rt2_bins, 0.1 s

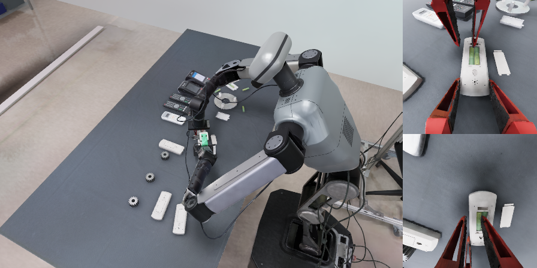R 419 -30 41, 3 -8 -100, -88 -48 1, 21. L 369 23 14, 38 -67 -64, -87 -49 -1, 49. Camera 25 835 1167, 26 -59 -76, -91 -40 0

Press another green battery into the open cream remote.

0 128 128 129 128 128 128 199 128 128 128 128 128 128 242
